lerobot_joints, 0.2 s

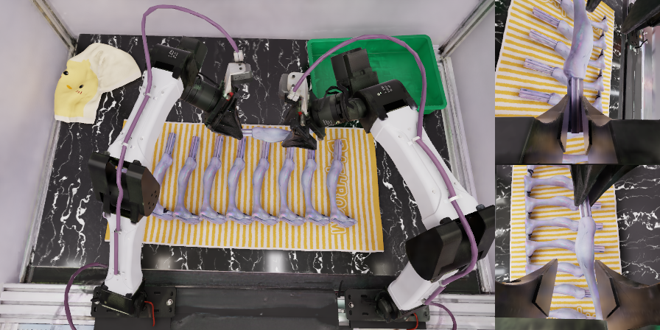R joints 20 111 104 -57 -50 -50, 367 -47 210, 0 82 -57, 99 -7 -10, 52. L joints -16 136 133 -86 60 49, 384 58 170, -23 -84 -49, -83 -9 55, 16. Camera 63 40 911, 31 0 -95, 1 -100 1
{"right_j1.pos": 20.1, "right_j2.pos": 110.7, "right_j3.pos": 104.4, "right_j4.pos": -57.0, "right_j5.pos": -50.1, "right_j6.pos": -49.8, "right_grip.pos": 60, "left_j1.pos": -16.4, "left_j2.pos": 136.2, "left_j3.pos": 133.4, "left_j4.pos": -86.1, "left_j5.pos": 60.4, "left_j6.pos": 49.3, "left_grip.pos": 19}

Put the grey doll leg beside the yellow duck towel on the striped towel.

{"right_j1.pos": 20.1, "right_j2.pos": 110.7, "right_j3.pos": 104.4, "right_j4.pos": -57.0, "right_j5.pos": -50.1, "right_j6.pos": -49.8, "right_grip.pos": 60, "left_j1.pos": -16.4, "left_j2.pos": 135.9, "left_j3.pos": 133.0, "left_j4.pos": -85.9, "left_j5.pos": 59.9, "left_j6.pos": 49.1, "left_grip.pos": 0}
